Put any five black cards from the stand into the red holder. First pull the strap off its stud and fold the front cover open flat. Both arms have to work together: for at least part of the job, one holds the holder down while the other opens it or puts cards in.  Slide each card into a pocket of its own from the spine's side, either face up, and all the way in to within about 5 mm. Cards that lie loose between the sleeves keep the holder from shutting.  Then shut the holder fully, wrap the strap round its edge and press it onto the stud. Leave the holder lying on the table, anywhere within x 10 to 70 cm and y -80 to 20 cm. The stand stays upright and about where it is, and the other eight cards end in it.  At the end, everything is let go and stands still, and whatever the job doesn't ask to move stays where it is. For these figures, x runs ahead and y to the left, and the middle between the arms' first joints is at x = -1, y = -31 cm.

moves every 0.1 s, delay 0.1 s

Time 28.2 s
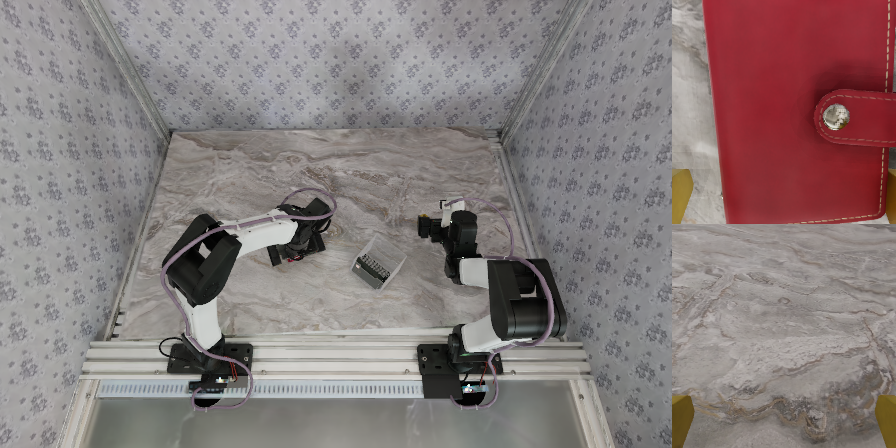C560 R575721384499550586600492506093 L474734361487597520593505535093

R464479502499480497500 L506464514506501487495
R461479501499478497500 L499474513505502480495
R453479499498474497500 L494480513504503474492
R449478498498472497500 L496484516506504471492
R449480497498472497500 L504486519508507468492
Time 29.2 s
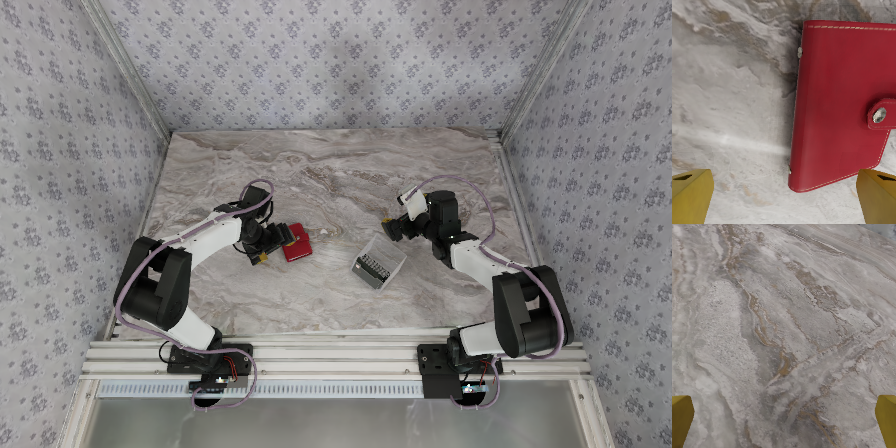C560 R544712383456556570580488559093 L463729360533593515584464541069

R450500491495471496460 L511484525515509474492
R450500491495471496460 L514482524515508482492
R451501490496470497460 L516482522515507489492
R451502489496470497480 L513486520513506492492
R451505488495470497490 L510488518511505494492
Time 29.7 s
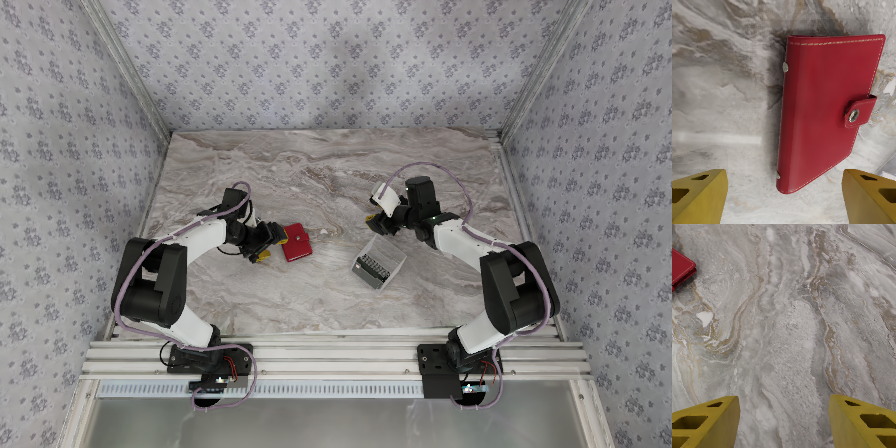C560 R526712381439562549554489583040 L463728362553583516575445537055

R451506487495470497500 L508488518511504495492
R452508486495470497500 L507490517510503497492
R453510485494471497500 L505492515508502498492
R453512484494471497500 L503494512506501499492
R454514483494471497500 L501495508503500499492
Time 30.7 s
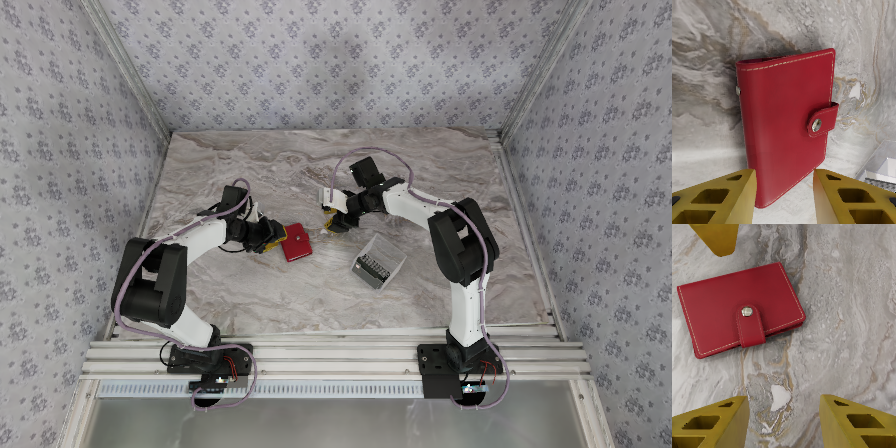C560 R494720379428569503497492600035 L465725367558578523573438528025

R485509485493487499500 L500501499499499500492
R488508486493488499500 L500502499499499500492
R485507488494489499500 L499502499499499500492
R486507486494489499500 L499502499499499501494
R488506486494490499500 L499502499499500501495
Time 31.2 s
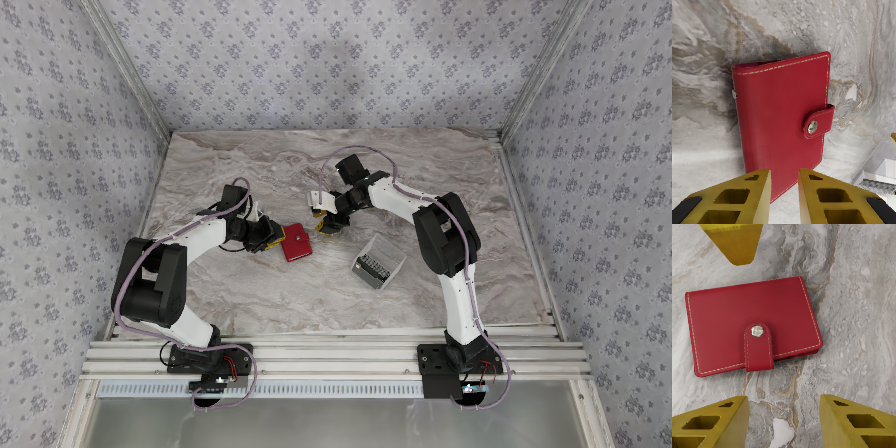C560 R488722378430571493484494599035 L465725367558578523573438528010

R490506488494491499500 L499502499499500501495
R491506488494492499500 L499501499499499501495
R491506487493492499500
R492506487493493499500
R494504488494494500500
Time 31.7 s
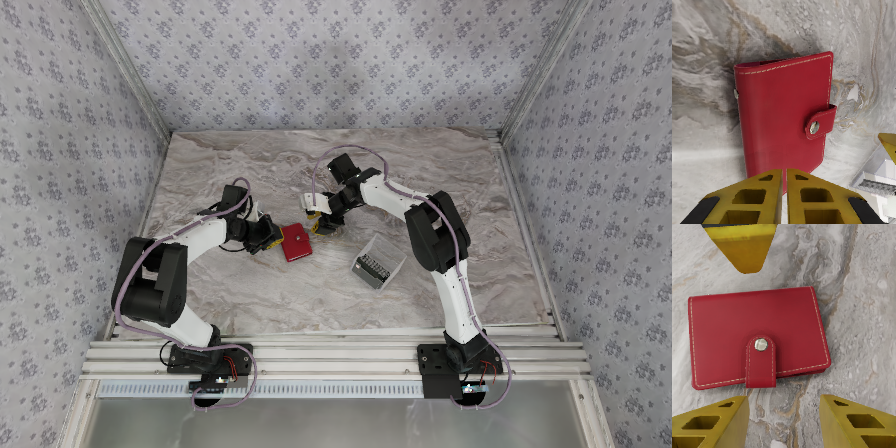C560 R484724378431571487477495597035 L465725367558578523573438529000

R496503488494496500500 L499500500500500500506
R497502489494496500500
R497502490494497500500
R497502490494497500500
R497502490494497500500
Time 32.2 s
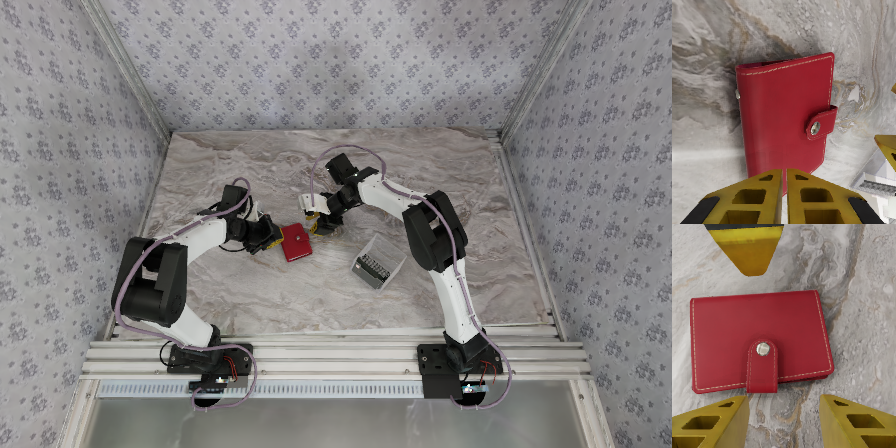C560 R484724377431571486475495597035 L465726367558579523573438529000

R498502491495497500500
R499502493497498500500
R500500496
hold
hold
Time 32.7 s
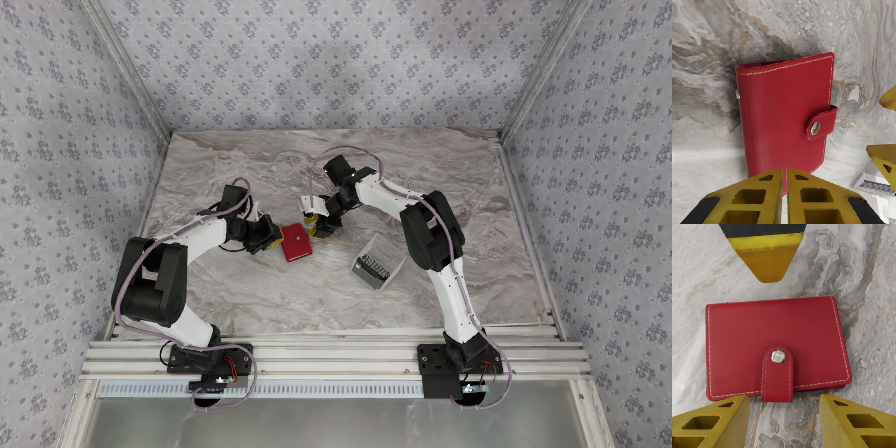C560 R483725374432570480472500596035 L465726367558579523573438529000

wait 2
R490505497 L507506502500501500500
R483508494500502500500 L512510504500502500500
R478511492 L515513507
R479512495500503500500 L514511510501502500500
R486512500501504499500 L510505513503501500500
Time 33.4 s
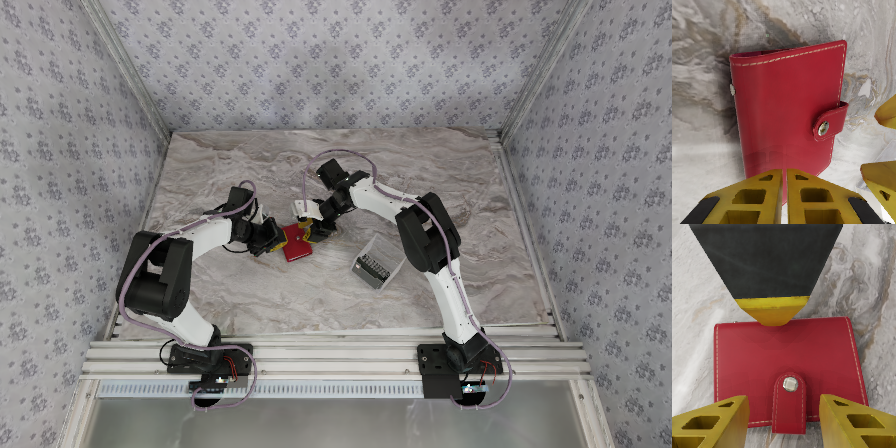C560 R478725371432570478470500595035 L468729366558579518574439529000

R494515505501505499500 L506505512504500500500
R499516508501505498500 L503506509504499500500
R502517508501505498500 L502508506503499500500
R503518506501504497500 L500511503
R503517505501504497500 L499513500
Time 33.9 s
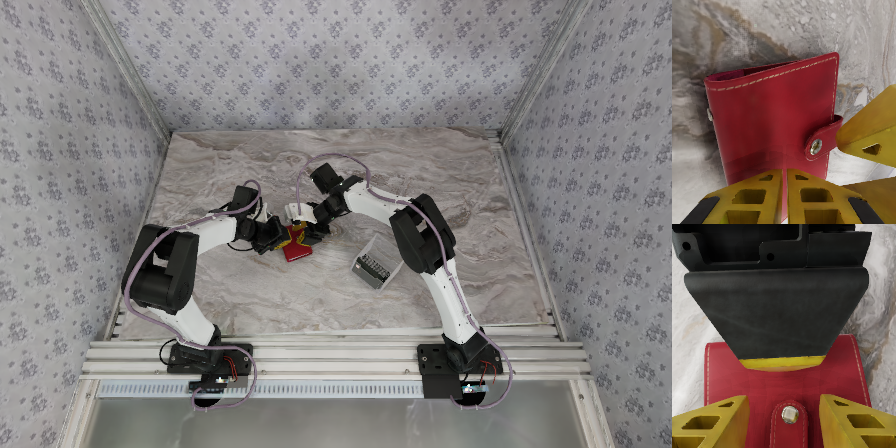C560 R475728370431569478471500596035 L470730369559579520574438527000

R504516505501504498500 L497515498
R504516505501504497500 L496516496
R504515504501504497500 L497515496
R504513505501504497500 L497515494
R504512505501503497500 L497514494
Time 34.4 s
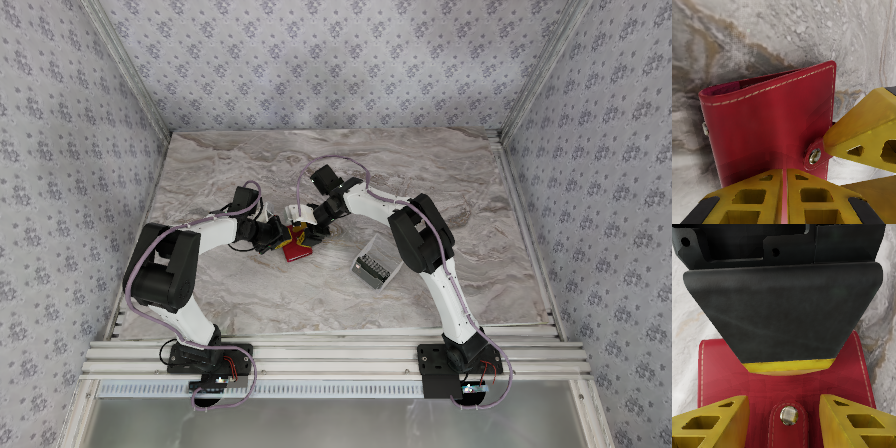C560 R475729371431569479471500596035 L470731370560577521573437525000

R504512504501503497500 L496515494
R504512504501503497500 L496515493
R504510504501503498500 L496514493
R503506503 L496514493498499502500
R502504503 L496514493497499503500
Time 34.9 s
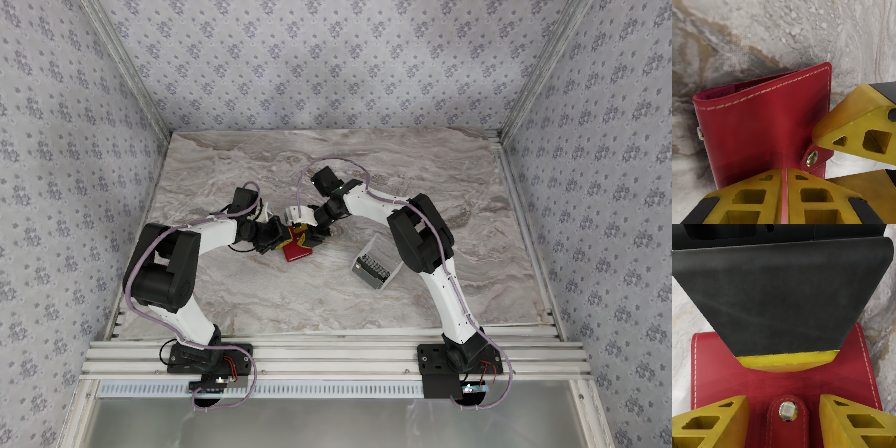C560 R475731371431570480473501596035 L471731370561576523572435524000

R502504503 L495514493496499503500
R502504503 L494514493496498504500
R502504503 L495513492496498504500
R502504503 L495514492496498504500
R502504503 L494514493496499504500
R502504503 L494513493496499504500
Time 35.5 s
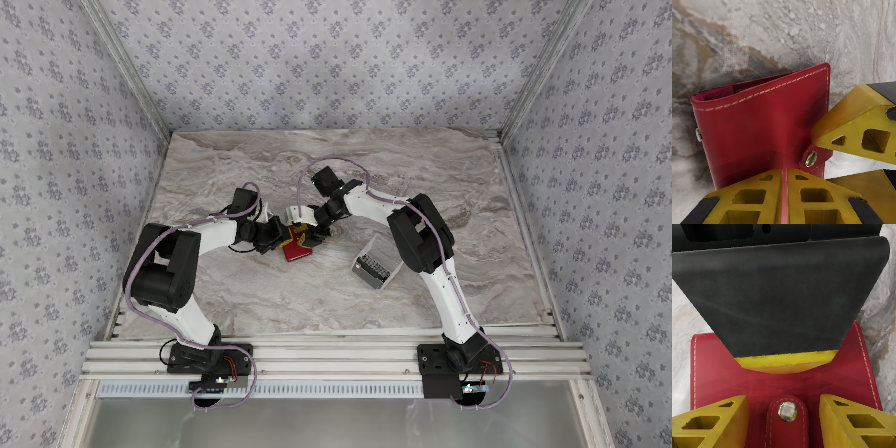C560 R475731371431569480473501596035 L471731370561576523572435524000

R502503503 L494513492496499504500
R502504503 L494514492496499504500
R502504503 L494513493496499504500
R502503503502501499495 L494514492496499504500
R502504503501501499495 L494513492496499504500
R502504503502501498490 L494514492496499504500
R502503502501501498490 L494513492496499504500
R502503502501501498490 L494514492496499504500
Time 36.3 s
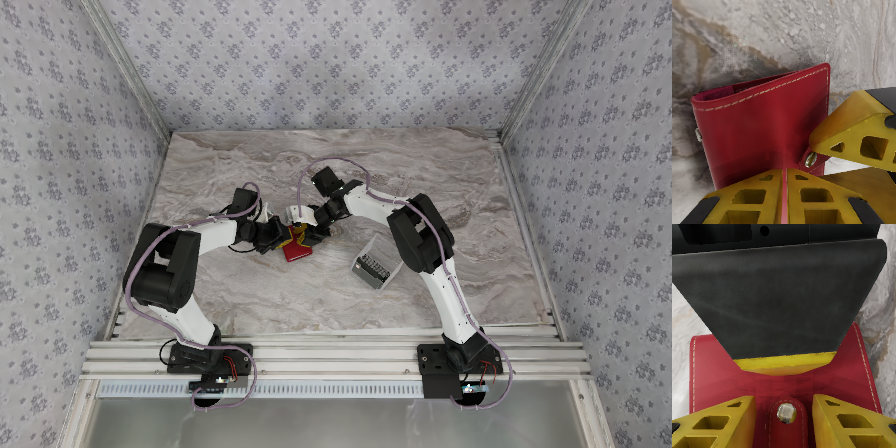C560 R475731371430569480473501596024 L471731370561576523572435524000

R502503501501500498490 L494513492496499504500
R503503500501500498491 L494514492496499504500
R503503500501500498493 L494513492496499504500
R503503500500500498495 L495513493496499504500
R503503500500500498495 L495513492496499504500
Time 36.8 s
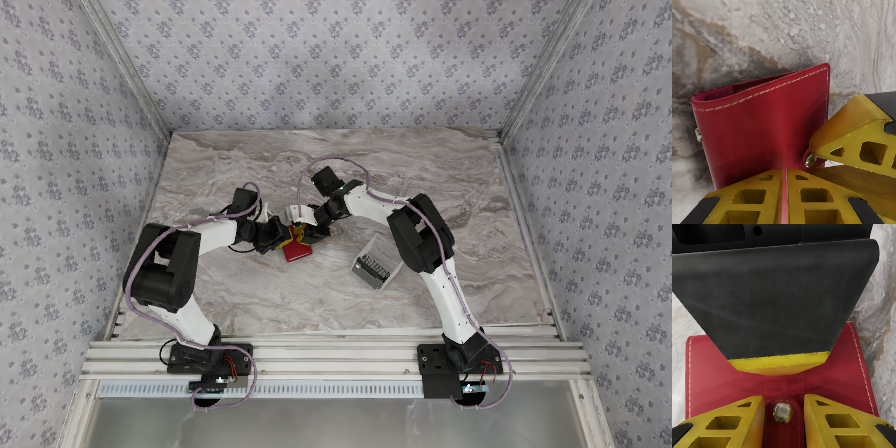C560 R475731371430569481474500596019 L471731370561576523572435524000

R503503500500500498505 L494513493496499504500
R502503500 L494513493496499504500
R502503500 L494513492496499504500
R502503500 L494513492496499504500
R502503500 L495513492496499504500
R502502501 L494513493496499504500
R502502500 L494513493496499504500
R502502500 L494513492496499504500
R501502500 L494513492496499504500
R502502500 L494513492496499504500
R502502500 L495513493496499504500
R502502501 L494513493496499504500
R502502500 L494513493496499504500
R501502500 L494513492496499504500
R501499500 L494513493496499504500
R502496500 L494513493496499504500
R502494500 L494513492496499504500
R502492500 L494513492496499504500
R502493500 L494513493496499504500
R502492500 L494513492496499504500
R502493500 L494513492496499504500
R502493500 L494513492496499504500
R502493500 L494513492496499504500
R501493500 L495513492496499504500
R501493500 L494513493496499504500
R501493499 L494513493496499504500
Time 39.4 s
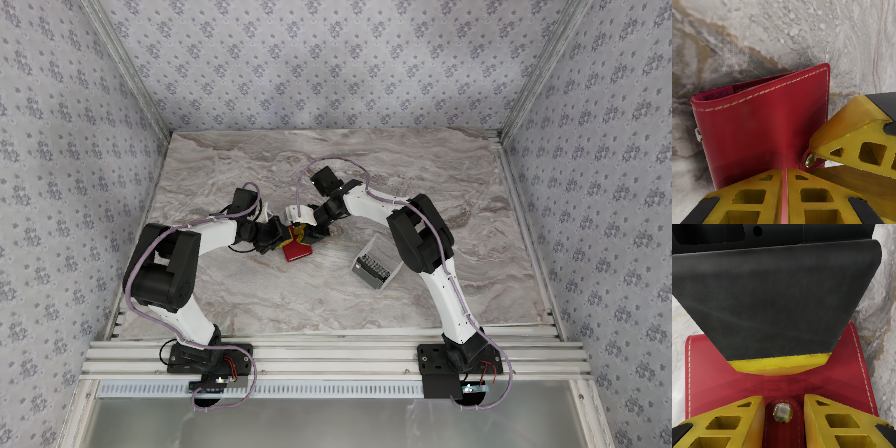C560 R475731371432571481474500596019 L471731370561576523572435524000

R500493499 L494513492496499504500
R500493499 L494513492496499504500
R500493498 L494513492496499504500
R500493498 L494513492496499504500
R500494498 L494513492496499504500
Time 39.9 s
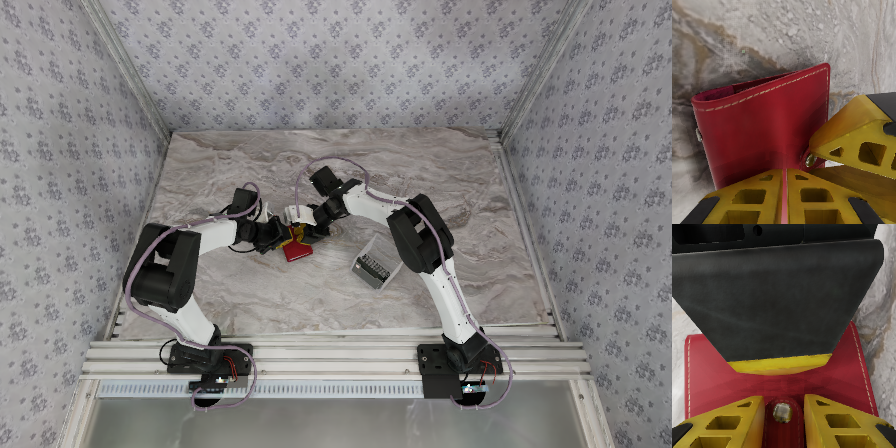C560 R475731371432571482474500596019 L471731370562575523571434524000

R500494498 L494514492496499504500
R500494499 L494514492496499504500
R500494499 L494513492496499504500
R500494499 L494513492496499504500
R500494499 L494513492496499504500
R500495499 L494513492496499504500
R499495499 L493514492496499505500
R499495499 L493514492495498505500
R499495499 L493514492495498505500
R499496499 L493514492495498505500
R498496499 L493514492495498505500
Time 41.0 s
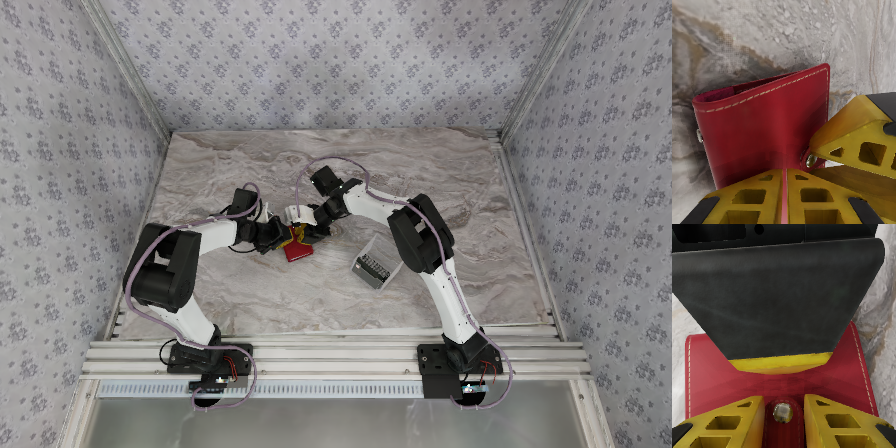C560 R475731371433572481473500596019 L471731370562575523571434523000

R498496499 L492514492495498505500
R498496500 L492514492495498505500
R500496500498499509500 L492514493496498505500
R503496501496498515500 L492514492496499505500
R503496501496498517500 L492514492495498505500
R500496502495498521500 L492514492495498506500
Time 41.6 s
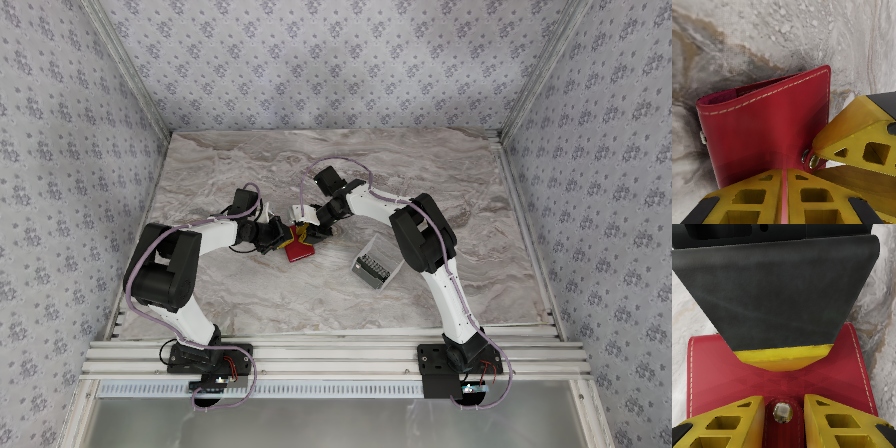C560 R477730371429567479473501596019 L472731370563574523571433523000

R497496502495498524500 L491513493496498506500
R497496502494498527500 L491513493496498506500
R496495502494498529500 L491513493496498506500
R495497502497498523500 L491513493495498506500
R494498502500498516500 L491513493495498506500
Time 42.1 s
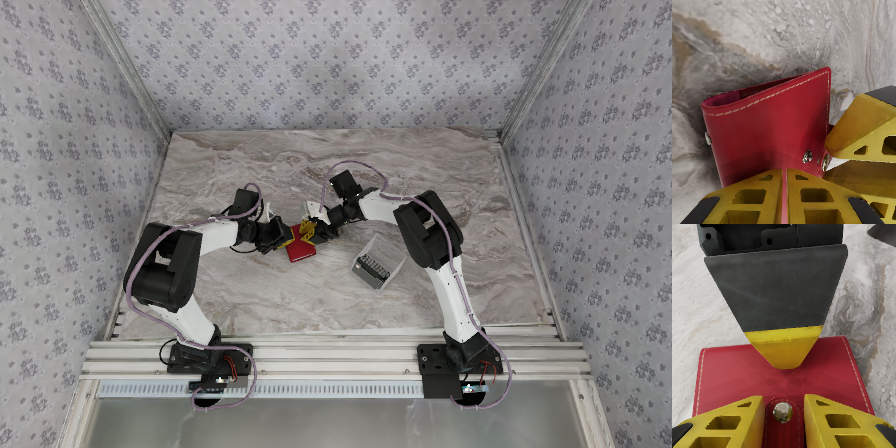C560 R478729371415546475474504596019 L472731370563574523571433522000

R493500501501497510500 L491513493495498506500
R493501501502497508500 L491513493495498506500
R493501501502497508500 L491513493495498506500
R493502501502497508500 L491513493495498506500
R493502501502497508500 L491513493495498506500
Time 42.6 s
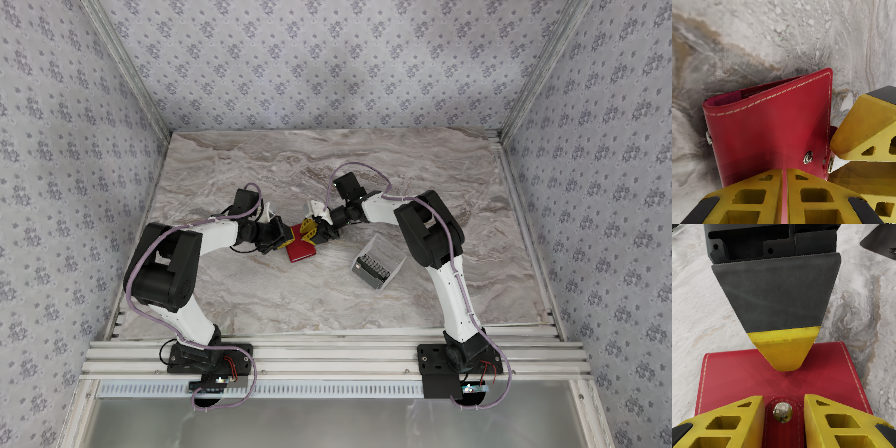C560 R479728371412541474474504596019 L472731370563574523571433522000

R493502501503498507500 L491513493495498506500
R493502501504498505500 L491513492495498506500
R494503502504499503500 L491513492495498506500
R494503502505500502500 L491513492495498506500
R494502502505500501500 L491513492495498506500
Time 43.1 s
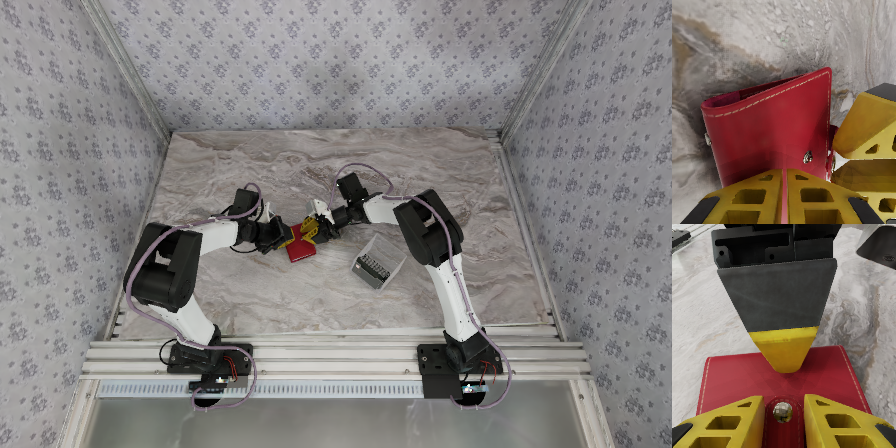C560 R479728372410535472472505596019 L472731370563574523571433522000

R494502502505500500500 L491513492495498506500
R494502502505500499500 L491513492495498506500
R494502502505500499500 L491513492495498505500
R495502502505500499509 L491513492495498505500
R495502502505500499500 L491513492495498505500
R498500503505499499500 L491513492495498505500
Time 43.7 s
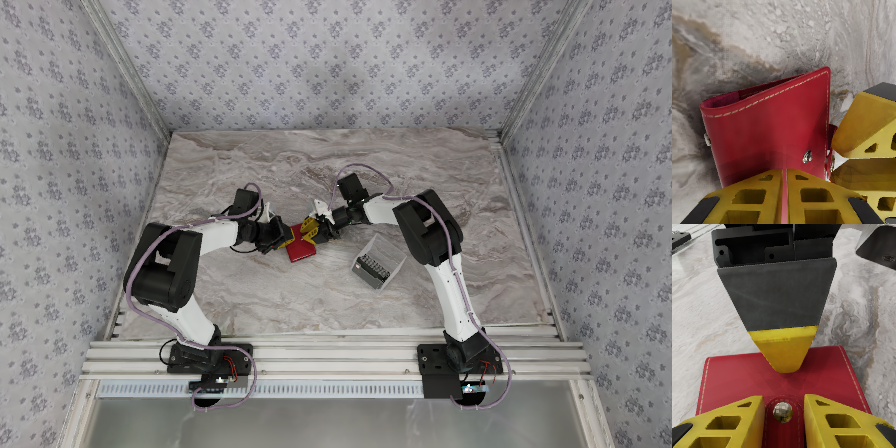C560 R479728372410534473472504596020 L472731370563574523571433522000

R500499504504498499500 L491513492495498505500
R504497505503497499500 L491513492495498505500
R507496506501496499500 L491513492495499505500
R510495507501496499500 L491513492495499505500
R514495507500495500500 L491513492495499505500
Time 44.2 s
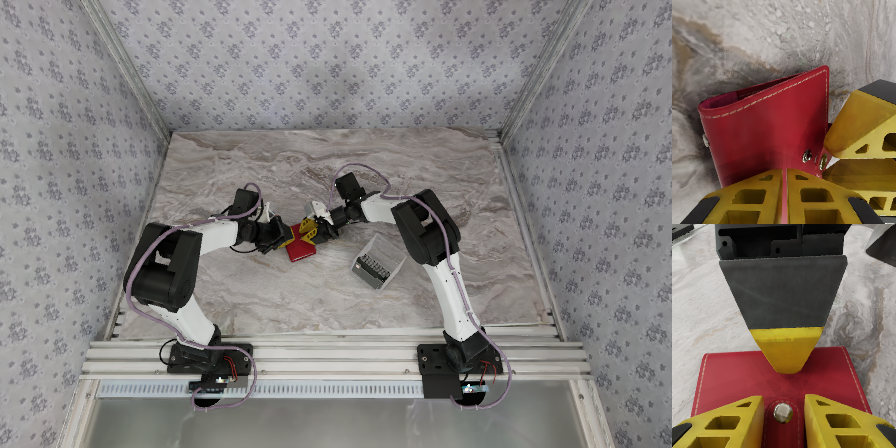C560 R478729372412536470468500595020 L472731370563574524571433522000

R517495507499495500500 L491513491495499505500
R519496507499495500500 L492513491495499505500
R520496506498497500500 L492513491495499506500
R522496507497498500500 L492513491495499505500
R525497508496499500500 L492513491495499505500
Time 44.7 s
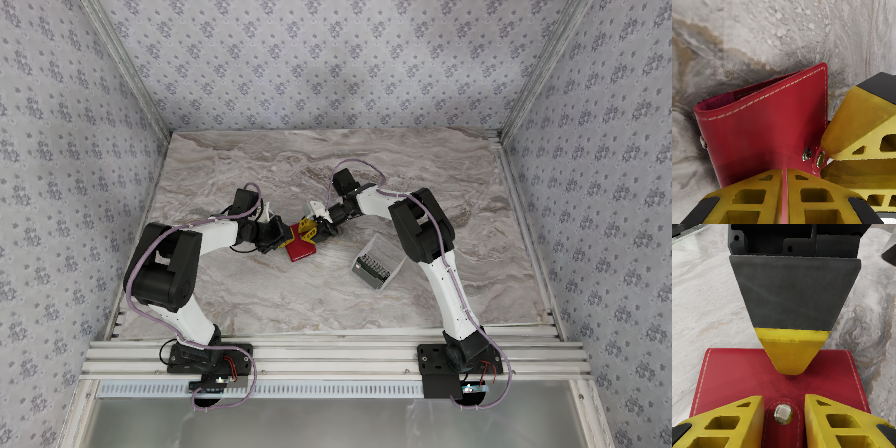C560 R478729372414537464460496591020 L472731370563574524571433522000

R526498508494499499500 L491513491495499505500
R526498508494501499500 L492513491495499505500
R525498508493503498500 L492513491495499505500
R522500500489503497500 L492513491495499505500
R518500497488502496500 L492513491495499505500
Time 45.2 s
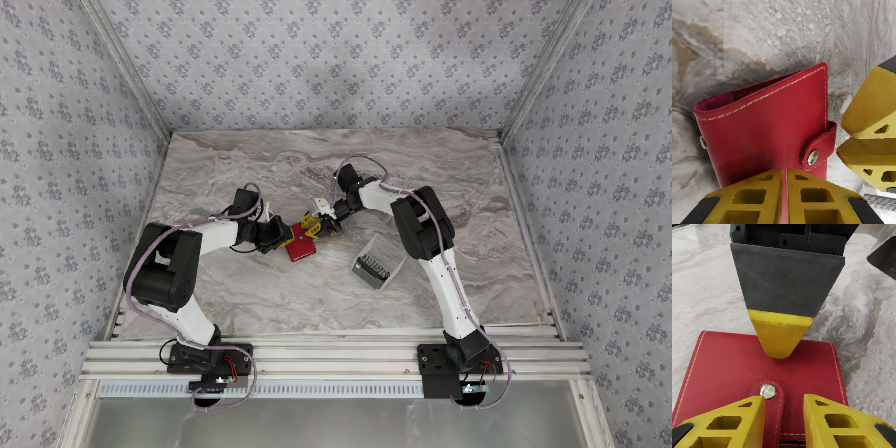C560 R480729375414537464458489590019 L472731370563574524571433522000

R518500496488502496500 L492513491495499505500
R516500496488502496500 L492513491495499505500
R512501496490502496500 L492513491495499505500
R507501495492501496500 L492513491495499505500
R503501494494500497500 L492513491495499505500
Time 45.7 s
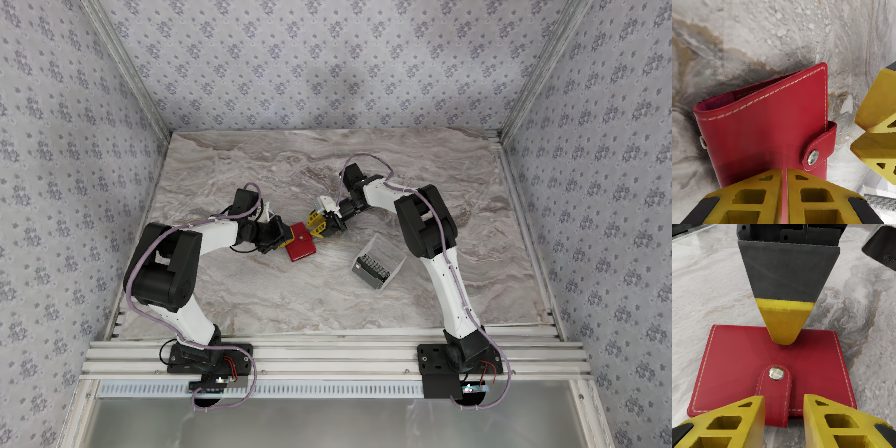C560 R484728376414535464459495591019 L472731370563574524571433522000

R501500495496500498500 L492513491495499505500
R500501497 L492513491495499505500
R500501498 L492513491495499505500
L492513491495499505500
L492513491495499505500
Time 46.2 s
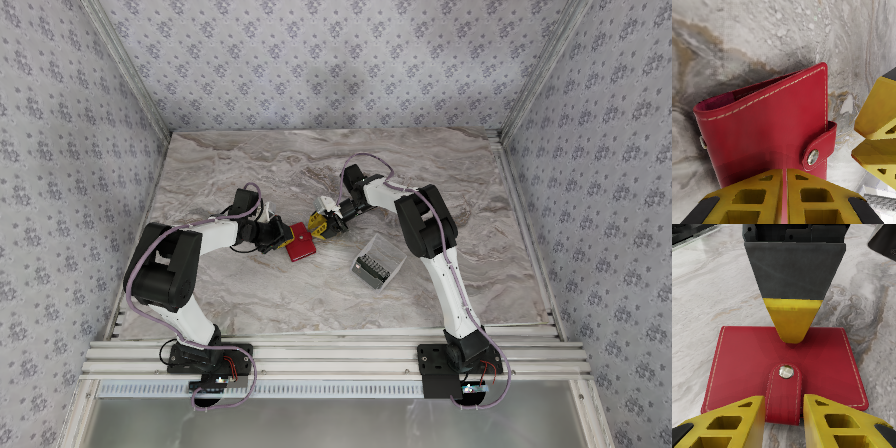C560 R484728374414535462459499591019 L472731370563574524571433522000

R495501498502502492516 L492513491495499505500
R491501497505504485516 L492513491495499505500
R487501496509506478509 L492513491495499505500
R484496496513507475500 L492513491495499505500
R484491498515508473500 L492513491495499506500
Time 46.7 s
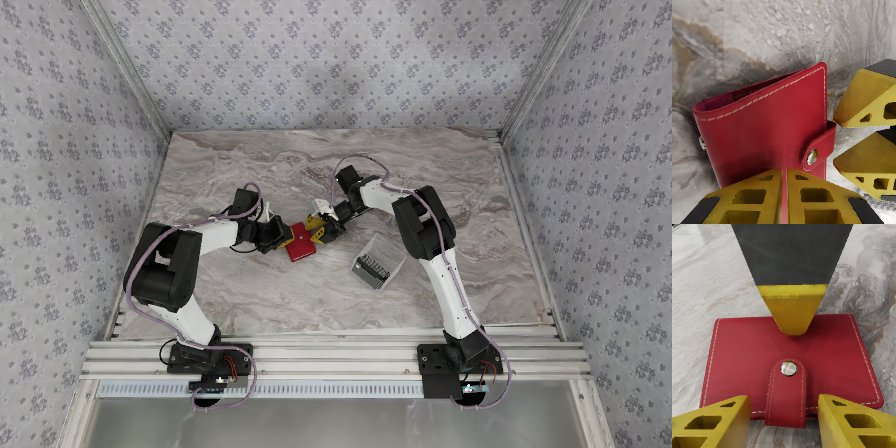C560 R483731373419546464462504592034 L472731370563574524571433522000

R485492497515508474500 L492513491495499505500
R492492504513508479500 L491513491495499505500
R499495508510507486500 L491513491495499505500
R503498509507505491500 L492513491495499505500
R503500509507504494500 L492513491495499505500
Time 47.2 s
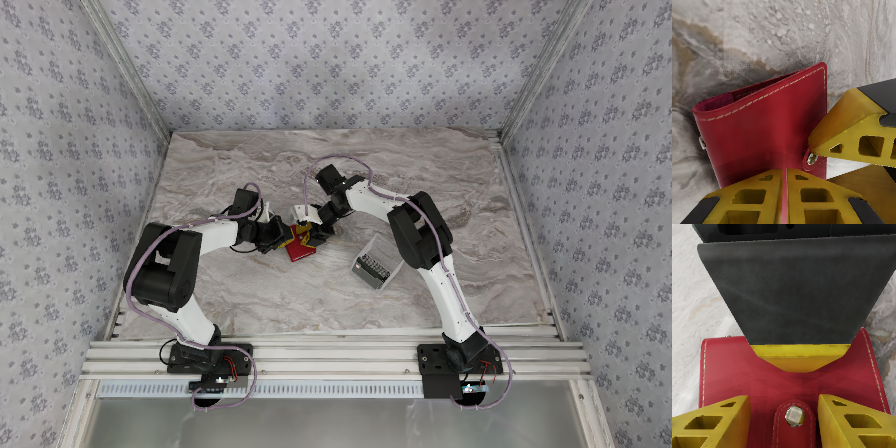C560 R477731370430566472466503594034 L472731370563574524571433522000

R503501509507504495500 L492513491495499505500
R503503509507504495500 L492513491495499505500
R503506509507504495500 L492513491495499505500
R503506509506504495500 L492513491495499505500
R504506508506504494500 L492513491495499505500
R504506508506504494500 L492513491495499505500
R504506508506504494500 L492513491495499505500
R504506508506504494500 L492513491495499505500
R504506508506504494500 L492513491495499505500
R504506508506503495500 L492513491495499505500
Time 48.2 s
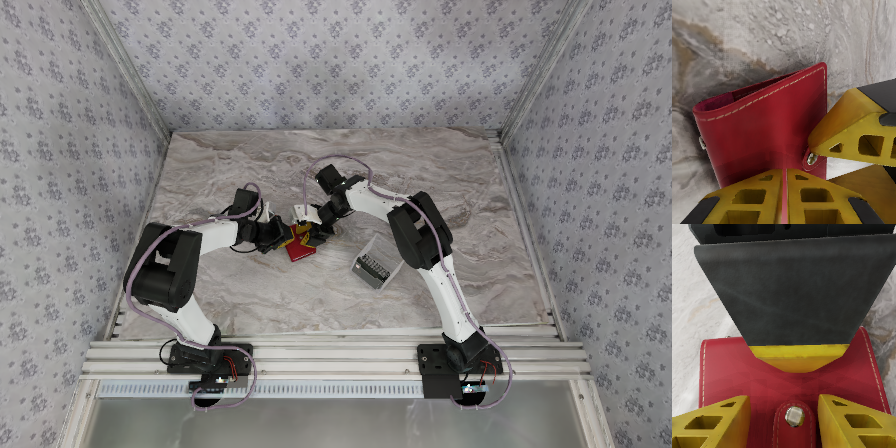C560 R477731370430566472466504594034 L472731370563574524571433522000

R504506508506503496500 L492513491495499505500
R504506507505502496500 L492513491495499505500
R504505507504502497500 L492513491495499505500
R503505506503501497500 L492513491495499505500
R502505505 L492513491495499505500
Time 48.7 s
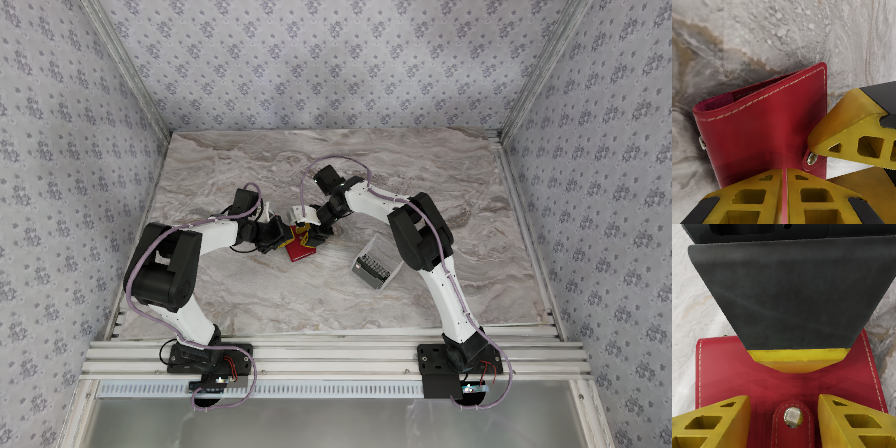C560 R477731371432569476467501595034 L472731370563574524571433522000

R502504504 L492513491495499505500
R502504504 L492513491495499505500
R502504504 L492513491495499505500
R502504504 L492513491495499505500
R502504504 L492513491495499505500
R503504504 L492513491495499505500
R502504504 L492513491495499505500
R502504504 L492513491495499505500
R502504504 L492513491495499505500
R502504504501501499495 L492513491495499505500
R502504504501501499495 L492513491495499505500
R503504503501501499490 L491513491495499505500
R502504503501500499490 L492513491495499505500
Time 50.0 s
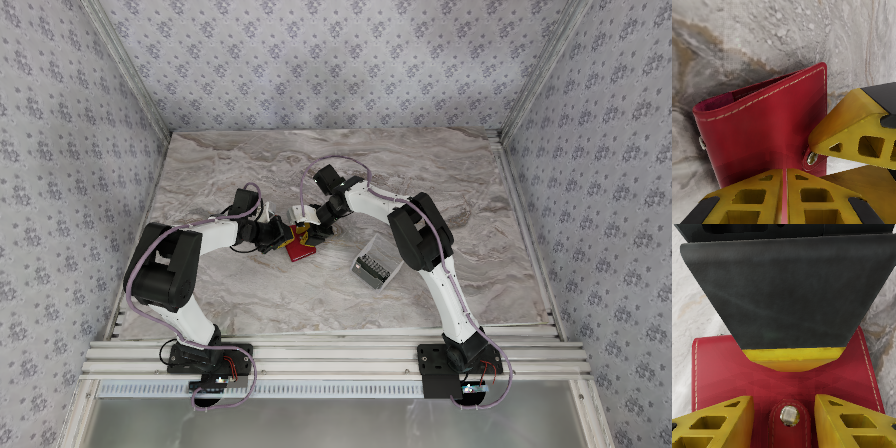C560 R477731371432569476468501595029 L472731370563574524571433522000

R502504502501500499490 L492513491495499505500
R502504500500499500490 L492513491495499505500
R502504499500499500492 L492513491495499505500
R502504499499499500493 L492513491495499505500
R502504499499499500495 L492513491495499505500
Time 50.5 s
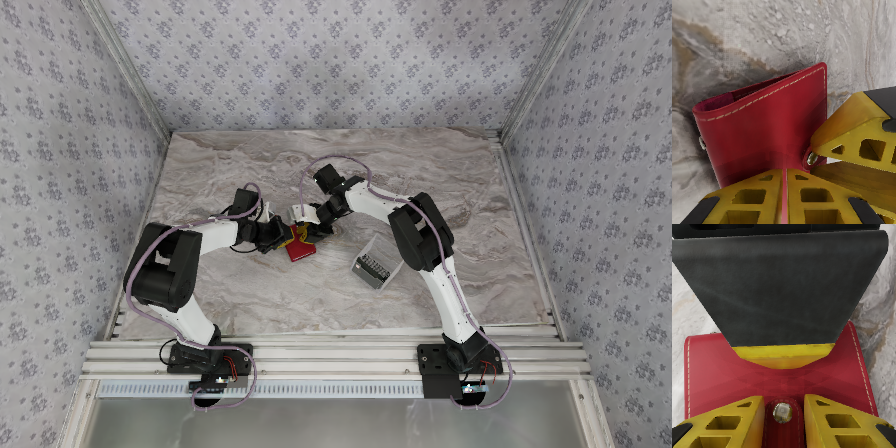C560 R477731372432570478469500595019 L472731370563574524571433522000

R502504499499499500495 L492513491495499505500
R502504499499499500505 L492513491495499505500
R502504499 L492513491495499505500
R502504499 L492513491495499505500
R502504499 L492513491495499505500
R502504499 L492513491495499505500
R502504499 L492513491495499505500
R502504499 L492513491495499505500
R502504499 L492513491495499505500
R502504499 L492513491495499505500
R501503499 L492513491495499505500
R501503499 L492513491495499505500
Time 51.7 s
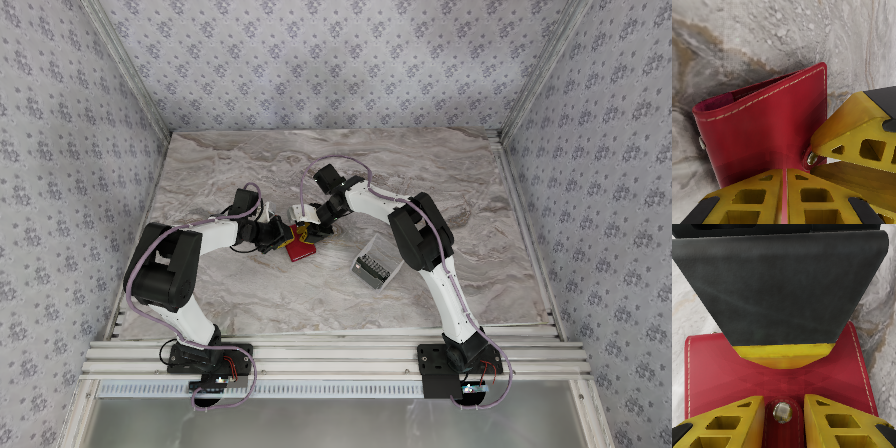C560 R477731372432570478469500595019 L472731370563574524571433522000

R501503499 L492513491495499505500
R501503500 L492513491495499505500
R501503500 L492513491495499505500
R501503500 L492513491495499505500
R501503500 L492513491495499505500
R501503500 L492513491495499505500
R501503500 L492513491495499505500
R501503500 L492513491495499505500
R501500500 L492513491495499505500
R501496500 L492513491495499505500
R501495500 L492513491495499505500
R501493500 L492513491495499505500
R501493500 L492513491495499505500
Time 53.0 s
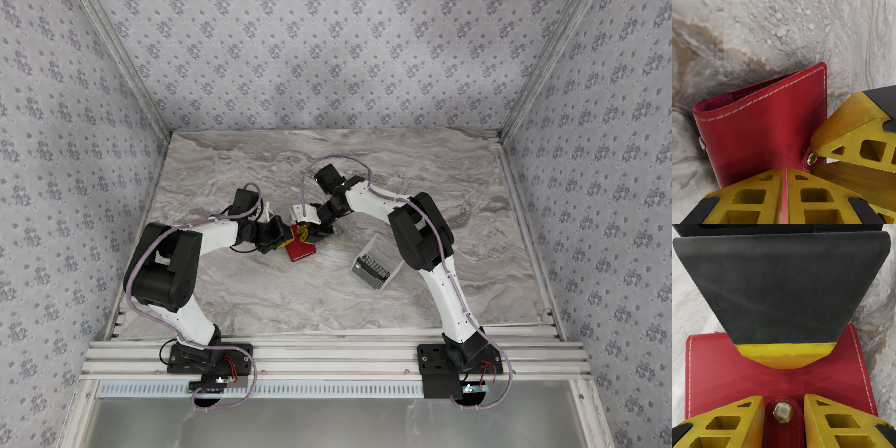C560 R477731372431569477468499595019 L472731370563574524571433522000

R501493500 L492513491495499505500
R501493500 L492513491495499505500
R501493500 L492513491495499505500
R501493500 L492513491495499505500
R501493500 L492513491495499505500
R501493500 L492513491495499505500
R501494500 L492513491495499505500
R501494500 L491513491495499506500
R500494500 L491513491495499506500
R500494499 L491513491495499506500
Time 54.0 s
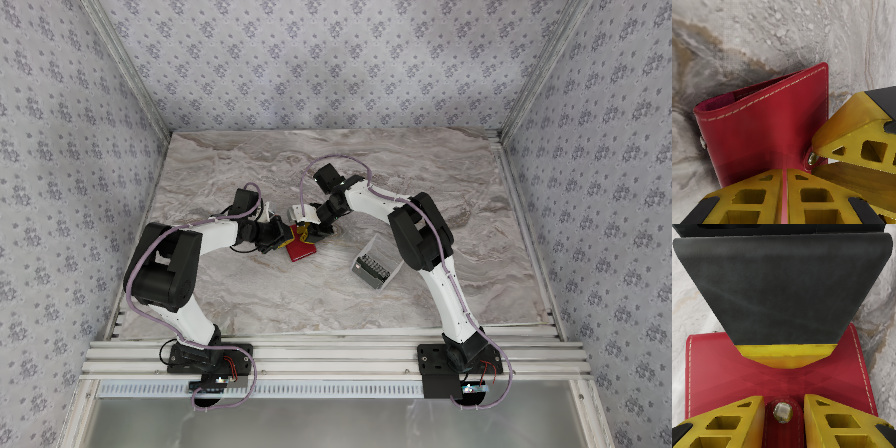C560 R477731372432570477468499595019 L472731370563574524571433522000

R500495499 L491513491495499506500
R500495499 L491513491495499505500
R500495500 L491513491495499506500
R500495499 L491513491495499506500
R500495499 L491513491495499506500
R500495499 L491513491495499505500
R500495499 L491513491495499505500
R500495499 L491513491495499506500
R500495500 L491513491495499506500
R500496500 L491513491495499506500
R500496500 L491513491495499505500
R500496500 L491513491495499505500
R500496500 L491513491495499506500
R500496500 L491513491495499506500
R500496500 L491513491495499506500
R500496500 L491513491495499505500
R500497500 L491513491495499506500
R500497500 L491513491495499506500
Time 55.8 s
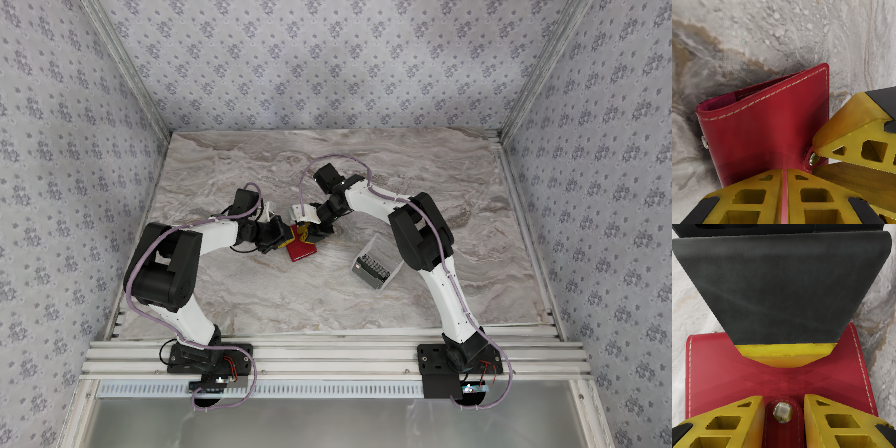C560 R477731372433571478468500595019 L472731370563574524571433522000

R499497500 L491513491495498506500
R499497500 L491513491494498506500
R499497500 L490513491494498506500
R498498500 L490513491494498506500
R498498500 L490513491494498506500
R500498501498498509500 L490513491494498506500
R502498502496497516500 L490513491494498506500
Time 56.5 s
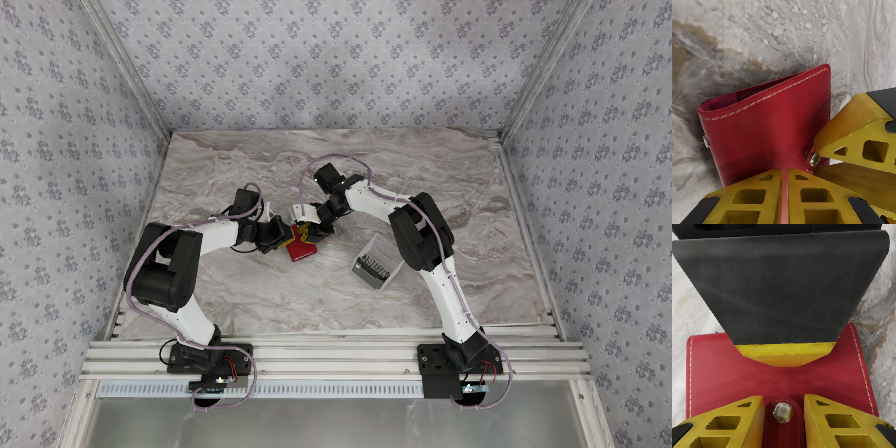C560 R478731372433571477469501595019 L473731370563574524571433522000

R502497501493497523500 L490513491494498506500
R501497501493497527500 L490513491494498506500
R498496501494497529500 L489514491494498506500
R497496501494497530500 L489513491494498506500
R495497501497497523500 L489513491494498506500
